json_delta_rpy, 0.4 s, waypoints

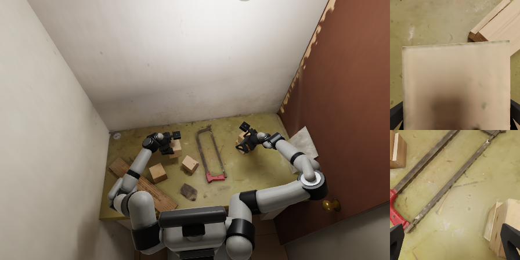R 464 -297 224, 36 54 -76, 75 -65 -10, 88. L 514 97 153, 5 -41 -91, -99 -10 -1, 76. Camera -138 -10 1304, 55 -3 -84, -10 -99 -3

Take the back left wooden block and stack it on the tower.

{"right": {"position": {"x": -44.6, "y": 84.1, "z": 38.1}, "rotation": {"roll": 17.3, "pitch": -15.3, "yaw": 10.9}, "grip": 1.00}, "left": {"position": {"x": -57.8, "y": -75.3, "z": 62.1}, "rotation": {"roll": -0.5, "pitch": 0.5, "yaw": -13.7}, "grip": 0.68}}
